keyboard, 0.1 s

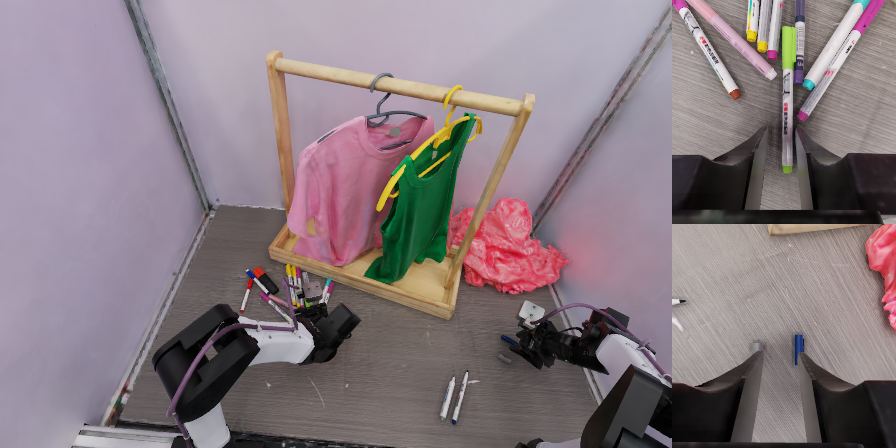R 450 785 351, -52 64 57, 58 -23 78, 32. L -52 843 410, -22 64 73, 96 1 28, 27. Camera 864, 1 73 69, 100 -1 0

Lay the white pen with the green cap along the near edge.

R> x1 L> a1 f1 x3
